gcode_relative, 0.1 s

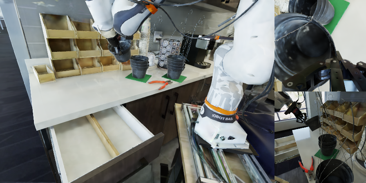R 499 -252 223, -10 -68 -72, -32 71 -63, 2. Camera 282 511 396, 11 -88 -47, -98 -17 9

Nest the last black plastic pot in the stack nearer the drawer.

G91 G1 X-6.2 Y-9.9 Z-1.4 A-1.5 B-0.8 C-2.0 S0.1
